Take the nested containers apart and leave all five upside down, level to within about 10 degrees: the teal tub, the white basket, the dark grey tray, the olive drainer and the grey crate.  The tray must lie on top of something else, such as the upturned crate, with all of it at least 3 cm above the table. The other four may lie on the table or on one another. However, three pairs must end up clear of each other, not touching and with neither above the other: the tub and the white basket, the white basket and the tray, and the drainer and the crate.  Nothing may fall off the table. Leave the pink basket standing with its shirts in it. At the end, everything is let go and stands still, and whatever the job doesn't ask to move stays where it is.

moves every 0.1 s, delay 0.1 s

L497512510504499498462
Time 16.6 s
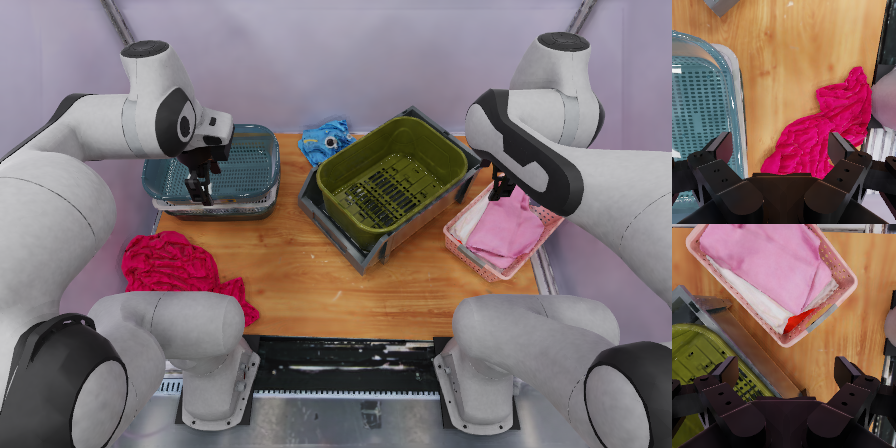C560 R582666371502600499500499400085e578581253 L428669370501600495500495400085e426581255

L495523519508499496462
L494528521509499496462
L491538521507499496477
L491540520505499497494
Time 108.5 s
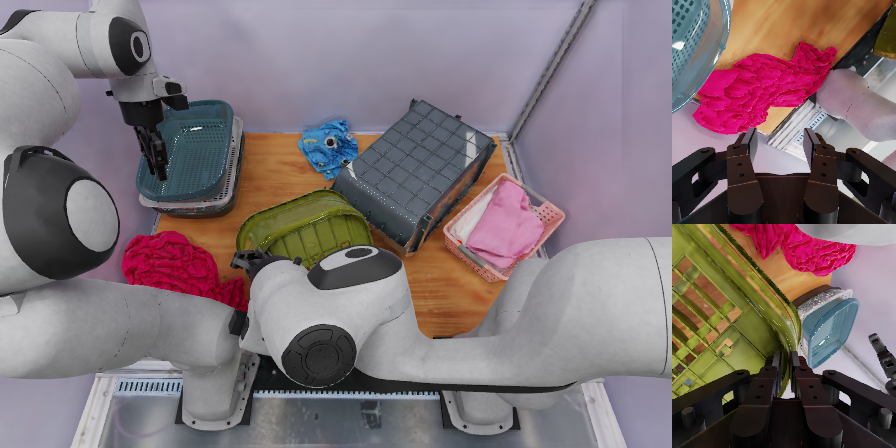C560 R463650321465570562415448510007e599578270 L400659373497588453563465431042e418573289

R472522528490498492493
R470524531489498492493
R469526533488499492493
R473522528490498493493
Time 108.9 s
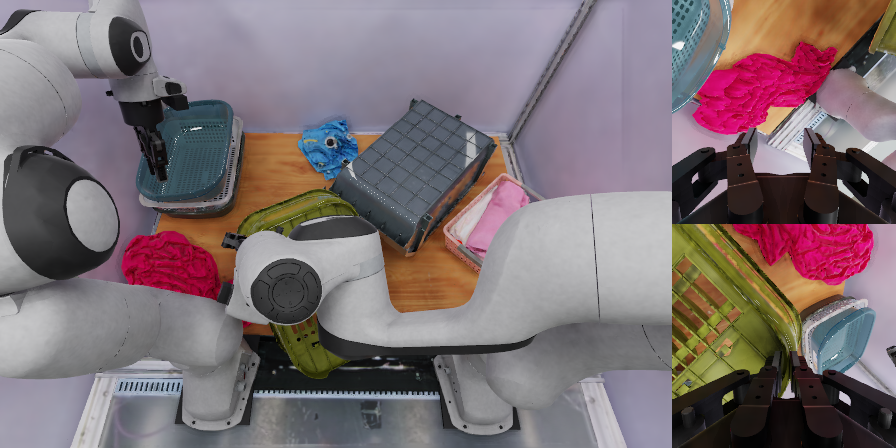C560 R459654329469578554412455515007e590575276 L400659373497588453563465431042e418573289

R471524531490498493493
R469526533489498493493
R472522528491498494493
R470524531491498494493
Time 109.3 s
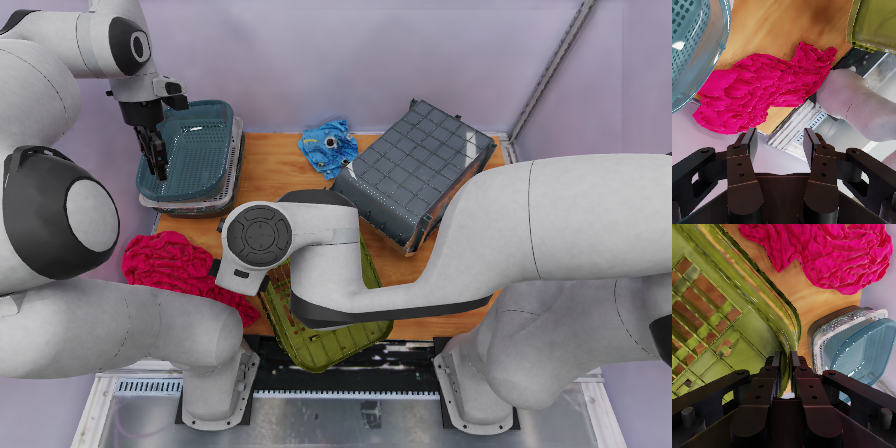C560 R455662338475587543409464520007e579573284 L400659373497588453563465431042e418573289

R468526534490498493493
R471521529492498494493
R470525532491499494493
R470527534491499493493
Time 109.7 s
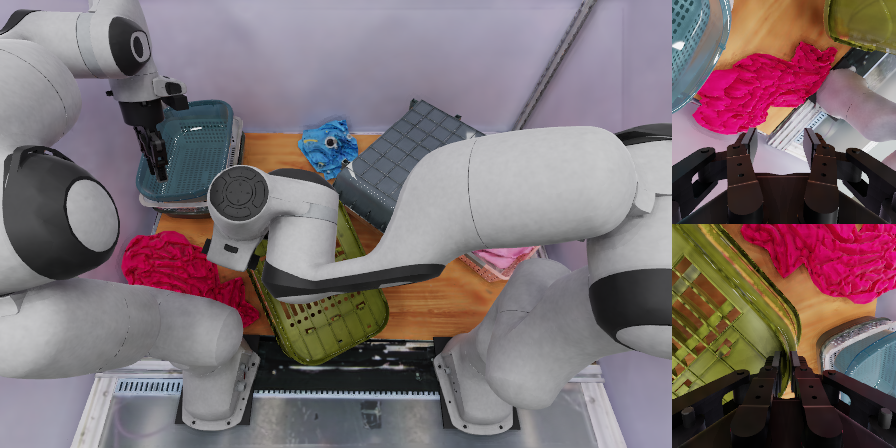C560 R451668344479592534407470523007e571574289 L400659373497588453563465431042e418573289

R473522529492499494493
R473525531492499494493
R472527531491499493493
R473527530491499493493
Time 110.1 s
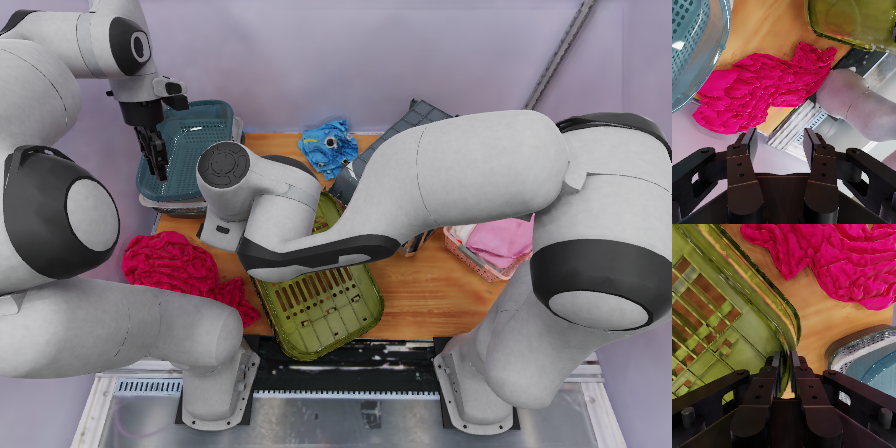C560 R447677351485596524406479526007e559576296 L400660373497588453563465431042e418573289

R473527530492498494493
R474525529493498494493
R476523527493498495493
R478519525494498495493
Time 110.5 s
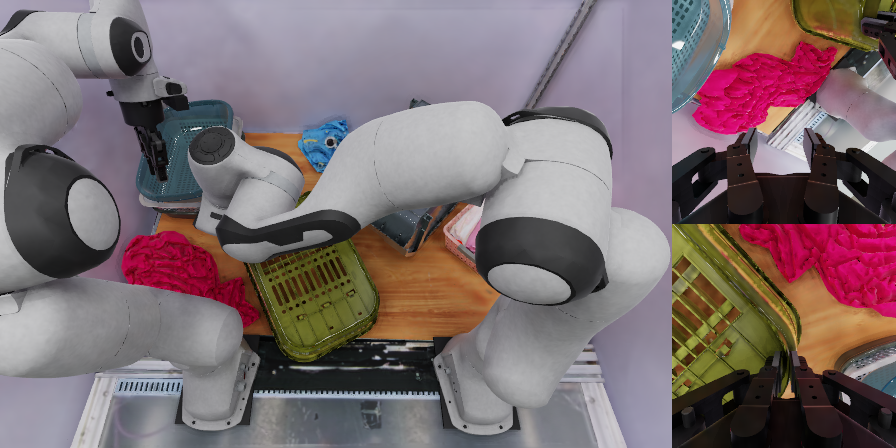C560 R443685356490599514405487528007e550580303 L400660373497588453563465431042e418573289

R479517523495498496493
R480514521496498496493
R481513520496498497493
R482511519497498497493
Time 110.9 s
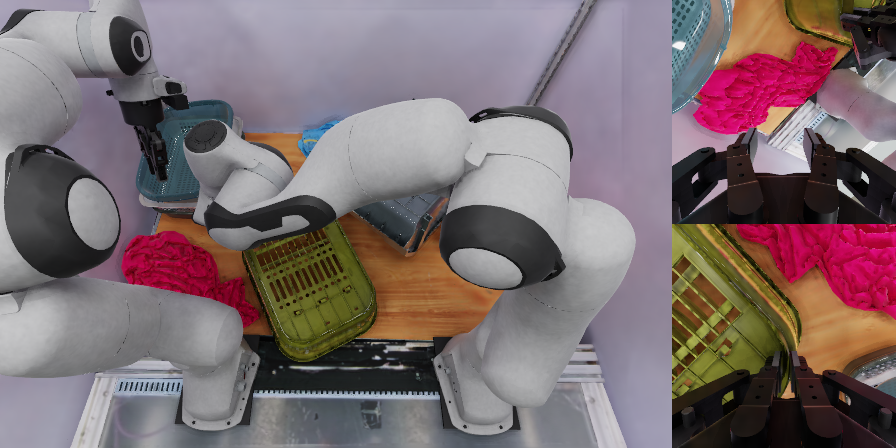C560 R441691360494600508404492529007e545583307 L400659373497588453563466431042e418573289

R483510518497498498493
R484508517498498498493
R485507516498498498493
R486506515498498498493
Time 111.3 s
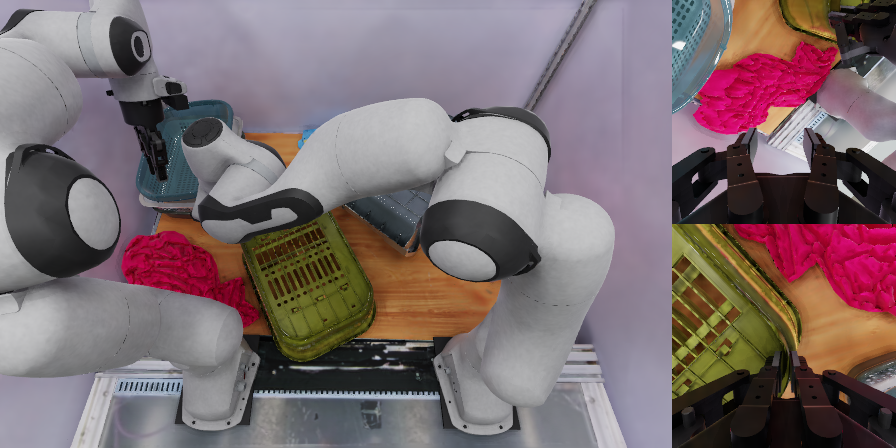C560 R440694362496600504404495529007e541586310 L400660373497588453563465431042e418573289

R486506515498498498493
R486506515498498498493
R487506515498498498493
R487506514498497498493
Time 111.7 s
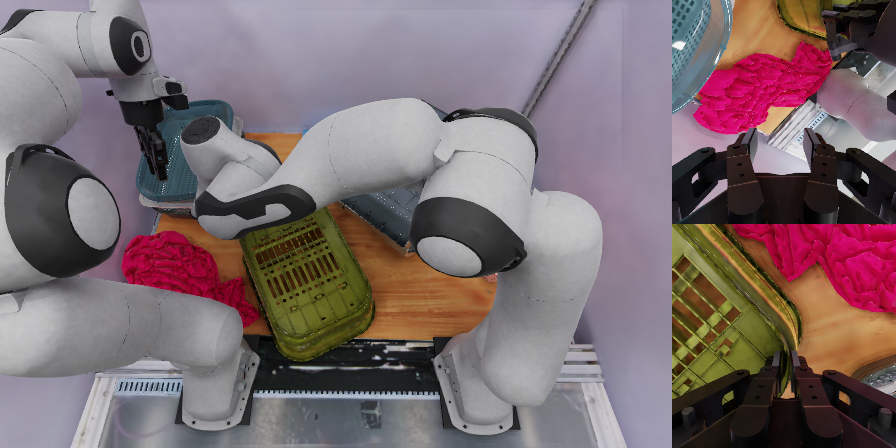C560 R439697363497600502404497529007e539588312 L400660373497588453563465431042e418573289

R487506514498497498493
R488504513
R489502512
R490500512
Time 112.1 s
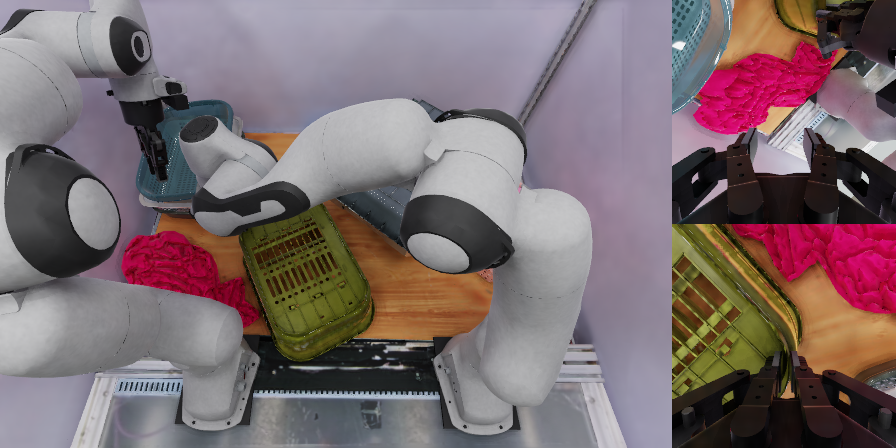C560 R438698364498600500404499529007e537590314 L400660373497588453563465431042e418573289

R491500511
R491500511
R493500510
R495500508
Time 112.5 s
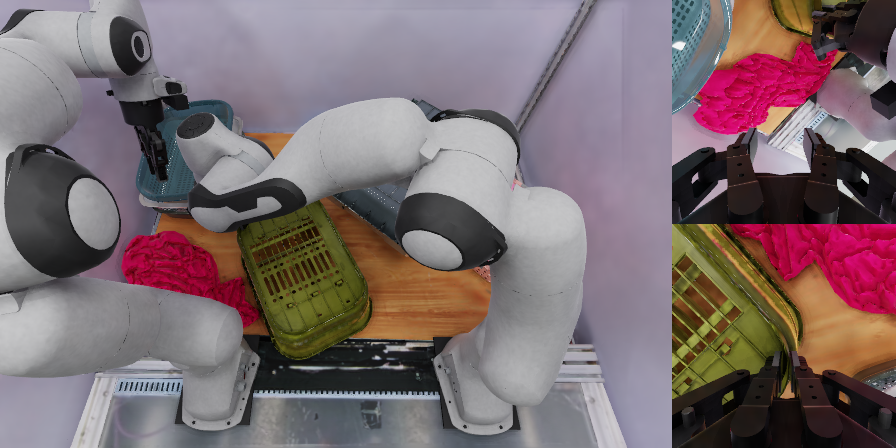C560 R436698365499600499404499528007e536591315 L400660373497588453563465431042e418573289

R498500505
R501500502
R502500501
R502500501
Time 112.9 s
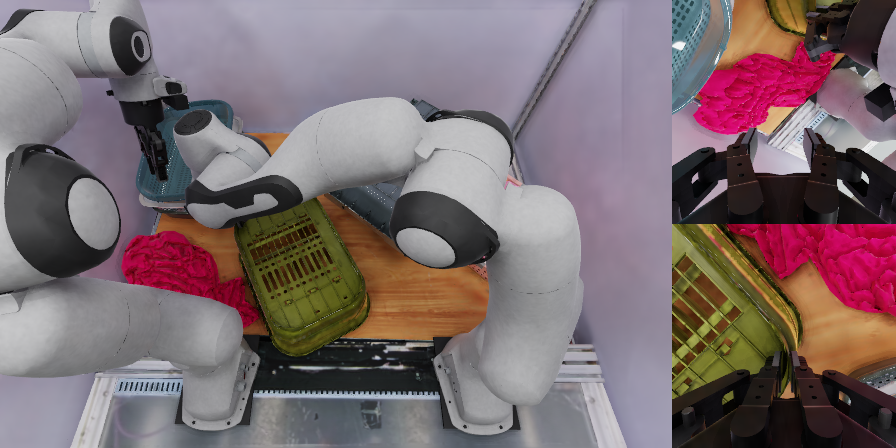C560 R435698366499600498404499527007e535592316 L400660373497588453563465431042e418573289

R502500501
R502500501
R502500501
R502500501
R502500501
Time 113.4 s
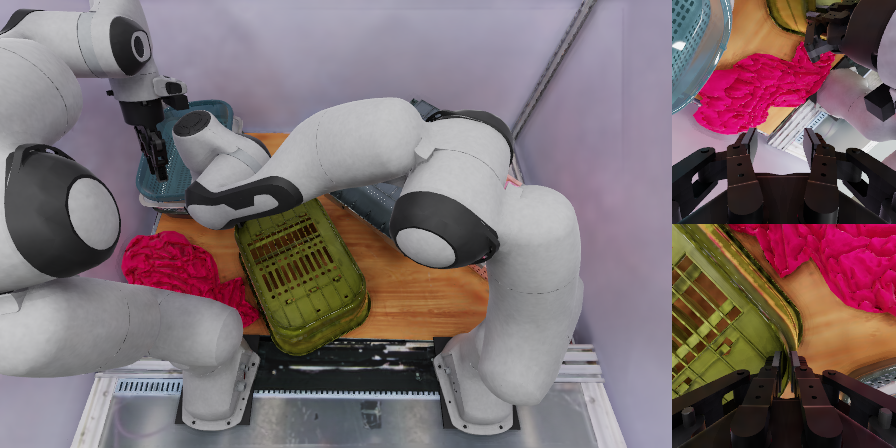C560 R435698366499600499404499526007e535592316 L400660373497588453563465431042e418573289

R502500500
R502500500
R502500500
R502500500501501500527
R502500500501501500527
